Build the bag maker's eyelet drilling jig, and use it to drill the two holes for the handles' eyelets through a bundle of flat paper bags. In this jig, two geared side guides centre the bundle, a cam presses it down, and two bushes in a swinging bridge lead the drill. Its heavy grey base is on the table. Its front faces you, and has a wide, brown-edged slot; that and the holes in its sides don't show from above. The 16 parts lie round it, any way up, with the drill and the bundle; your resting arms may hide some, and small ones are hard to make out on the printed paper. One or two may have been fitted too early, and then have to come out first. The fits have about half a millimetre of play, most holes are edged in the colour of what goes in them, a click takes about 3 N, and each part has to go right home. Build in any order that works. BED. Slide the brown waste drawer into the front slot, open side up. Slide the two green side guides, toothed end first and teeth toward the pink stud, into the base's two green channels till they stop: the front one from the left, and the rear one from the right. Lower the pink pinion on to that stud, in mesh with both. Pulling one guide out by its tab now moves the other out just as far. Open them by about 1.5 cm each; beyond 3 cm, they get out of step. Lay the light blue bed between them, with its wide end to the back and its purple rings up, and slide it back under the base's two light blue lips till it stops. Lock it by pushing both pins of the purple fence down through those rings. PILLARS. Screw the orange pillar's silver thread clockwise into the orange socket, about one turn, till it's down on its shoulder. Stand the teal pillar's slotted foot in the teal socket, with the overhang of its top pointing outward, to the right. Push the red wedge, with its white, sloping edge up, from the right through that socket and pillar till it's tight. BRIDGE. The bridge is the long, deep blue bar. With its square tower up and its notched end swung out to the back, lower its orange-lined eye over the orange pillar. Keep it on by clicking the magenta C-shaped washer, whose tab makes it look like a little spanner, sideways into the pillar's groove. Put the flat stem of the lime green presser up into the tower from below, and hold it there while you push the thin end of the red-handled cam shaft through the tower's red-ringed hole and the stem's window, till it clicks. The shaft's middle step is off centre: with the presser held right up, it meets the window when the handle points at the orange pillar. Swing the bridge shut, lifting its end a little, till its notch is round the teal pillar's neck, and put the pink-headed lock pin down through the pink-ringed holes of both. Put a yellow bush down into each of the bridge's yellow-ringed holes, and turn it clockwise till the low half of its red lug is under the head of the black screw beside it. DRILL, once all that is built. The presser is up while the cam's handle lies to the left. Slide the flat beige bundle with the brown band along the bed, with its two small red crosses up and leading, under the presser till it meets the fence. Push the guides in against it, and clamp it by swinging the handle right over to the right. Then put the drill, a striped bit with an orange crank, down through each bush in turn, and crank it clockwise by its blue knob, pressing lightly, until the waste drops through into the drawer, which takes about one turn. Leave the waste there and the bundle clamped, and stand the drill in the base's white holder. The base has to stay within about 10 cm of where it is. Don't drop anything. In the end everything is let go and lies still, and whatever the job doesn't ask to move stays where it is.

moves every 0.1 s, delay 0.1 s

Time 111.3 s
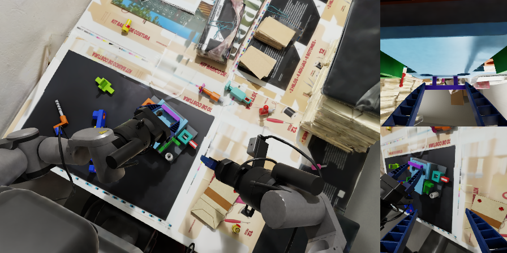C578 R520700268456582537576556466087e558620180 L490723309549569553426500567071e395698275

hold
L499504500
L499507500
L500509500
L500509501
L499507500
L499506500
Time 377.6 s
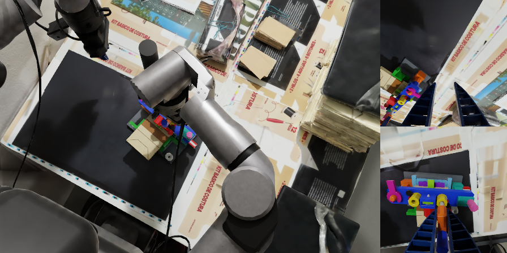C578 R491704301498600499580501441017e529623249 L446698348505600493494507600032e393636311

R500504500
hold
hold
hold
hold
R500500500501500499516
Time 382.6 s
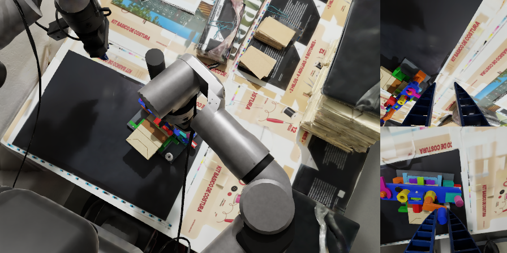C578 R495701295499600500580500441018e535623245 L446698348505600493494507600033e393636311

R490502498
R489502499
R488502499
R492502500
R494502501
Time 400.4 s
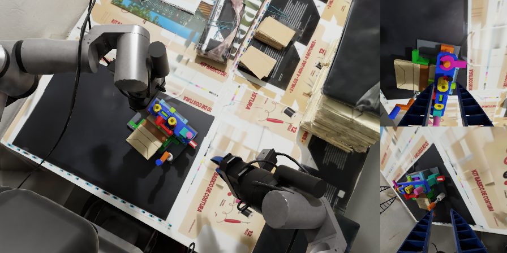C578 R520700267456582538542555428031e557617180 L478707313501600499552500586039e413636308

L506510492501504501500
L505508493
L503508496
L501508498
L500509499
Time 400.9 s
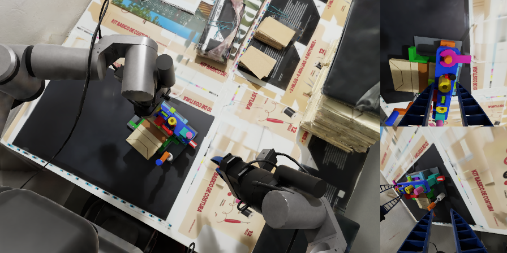C578 R520700267456582538542555428031e557617180 L480711310500600500555500583039e415638307

L500506499
L500505499
L501505499
L501504499500501500471
L500502499500501500471
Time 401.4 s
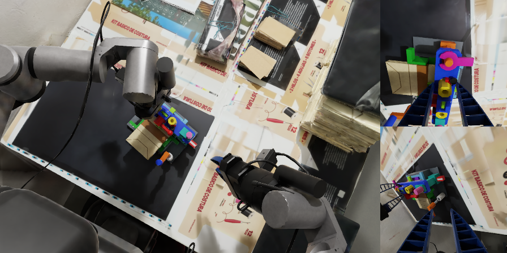C578 R520700267456582538542555428031e557617180 L480714310500600500556500583034e416639307

L500501500500500500482
L500501499499500500488
L500501499499500500488
L500501500500500500488
hold
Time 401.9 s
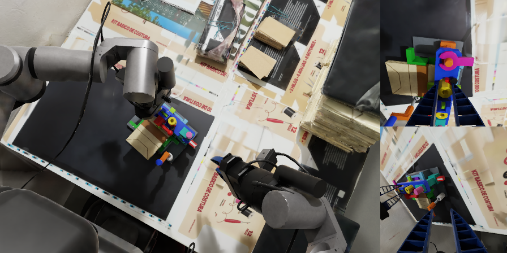C578 R520700267456582538542555428031e557617180 L480714310500600500556500583023e416639307

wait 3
L500501500500507500490
L500502500500513500490
L500501500500515500490
L500501500500515500490
L500501500500508500490
hold
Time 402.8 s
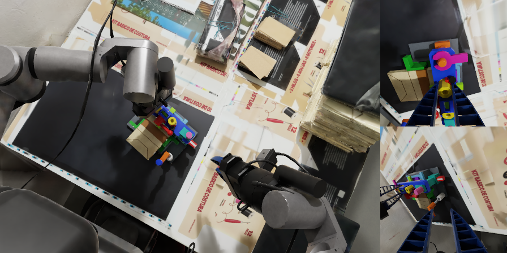C578 R520700267456582538542555428031e557617180 L480714310500600500572500569023e416640307

hold
hold
L500501500500501500516
L500501500500501500516
L500501500500500500512
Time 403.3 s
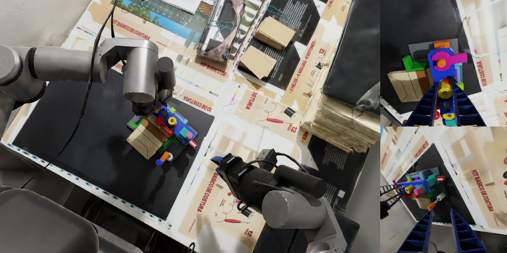C578 R520700267456582538542555428031e557617180 L480715310500600500573500568030e416640307

hold
hold
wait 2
L500491500
L500483500
L493475509500494500500
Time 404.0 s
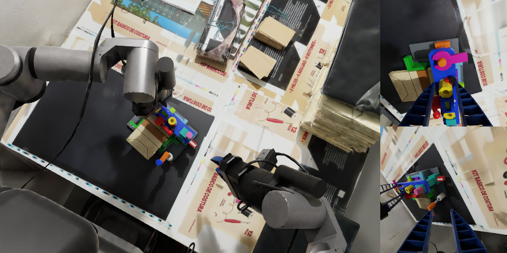C578 R520700267456582538542555428031e557617180 L480713310500600500573500568037e415639307

L484473518499489499500
L478479525499485499500
L476487526499483499500
L484494517499489500500
L483495518499489500500
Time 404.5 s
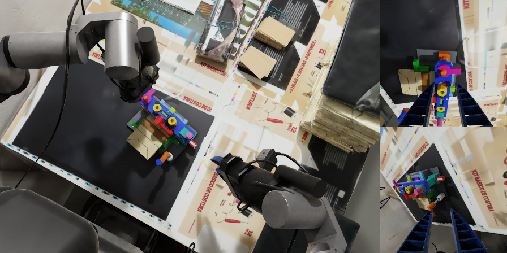C578 R520700267456582538542556428031e557617180 L472704319501600498557501582037e407634309

L480495521498485499500
L483496518499488500500
L483496517499489500500e487493501
L479495522499485499500e485492501
L483496520500488500500
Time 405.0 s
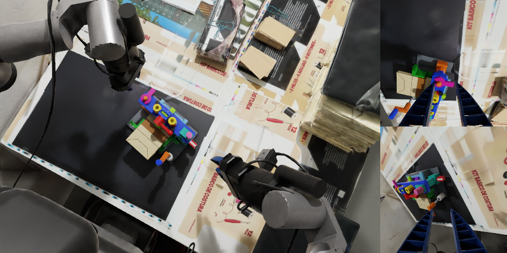C578 R520700267456582538542556428031e557617180 L464702328503600496539502592037e401633310

L484496517499489500500
L479496521498486500500
L482496518499489500500
L486497515499490500500
L485496515498489500500
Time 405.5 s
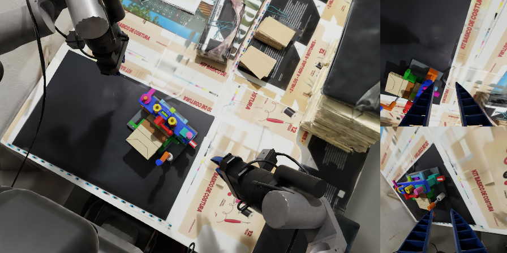C578 R520700267456582538542556428031e557617180 L456700337504600495519504598037e396631311

L482496518498488500500
L490497510499493500500
L492498508499494500500
L492498508499494500500
L491498509500494500500
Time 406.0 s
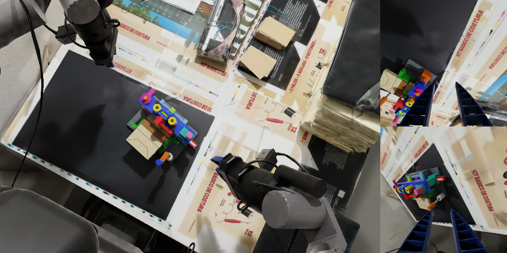C578 R520700267456582538542556428031e557617180 L450699343504600494505506600037e394631311

L493498507500495500500e497493499
L494498506499496500500e498493499
L493497507500496500500
L493498506500496500500
L494499506500496500500
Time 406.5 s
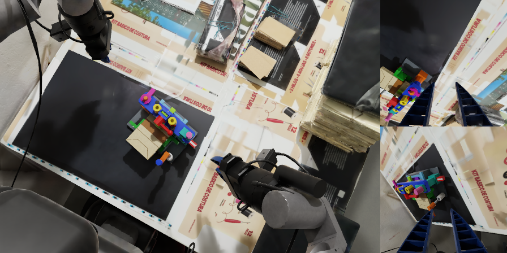C578 R520700267456582538542556428031e557617180 L447698347505600493497507600037e394629311

L496499504
L497499501
hold
hold
hold
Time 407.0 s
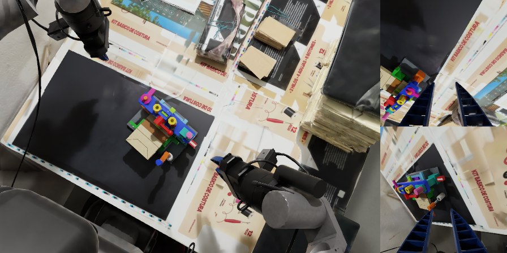C578 R520700267456582538542556428031e557617180 L446698348505600494494507600037e393629311

hold
hold
hold
hold
hold
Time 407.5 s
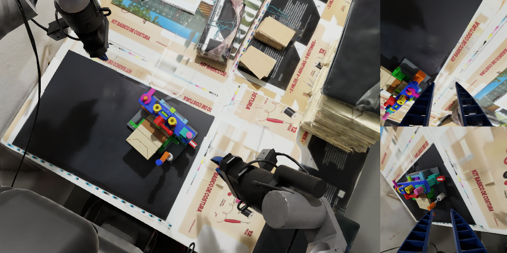C578 R520700267456582538542556428031e557617180 L446698348505600494494507600037e393629311

hold
hold
hold
hold
hold
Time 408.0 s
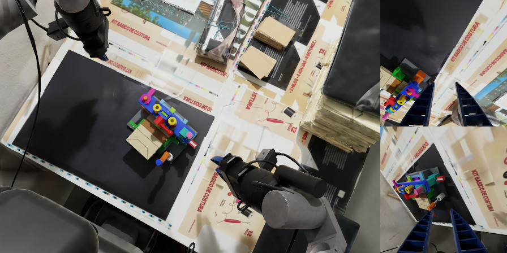C578 R520700267456582538542556428031e557617180 L446698348505600494494507600037e393629311

done
